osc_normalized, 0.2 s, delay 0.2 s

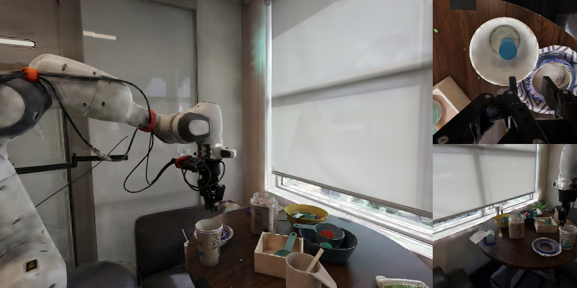R 458 82 159, 2 -3 -100, -12 99 -3, 35. Camera 161 -556 423, 45 89 -7, 89 -45 -1

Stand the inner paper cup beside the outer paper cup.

[-0.024, -0.039, -0.016, 0.001, 0.004, 0.022, 0.22]
